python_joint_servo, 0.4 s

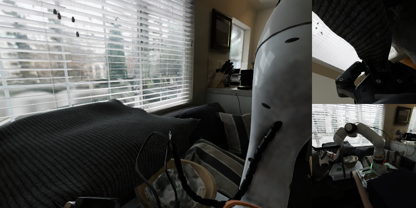R joints 50 58 25 -92 -140 89 94, 462 664 165, 96 23 16, -3 67 -74, 32. Camera 217 695 376, 66 -72 -20, -74 -67 -2
arm.servo_j([0.868, 1.015, 0.432, -1.603, -2.448, 1.545, 1.640])
arm.gripper.move(0.032)

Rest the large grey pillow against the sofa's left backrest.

arm.servo_j([0.958, 1.227, 0.360, -1.436, -2.521, 1.417, 1.679])
arm.gripper.move(0.000)
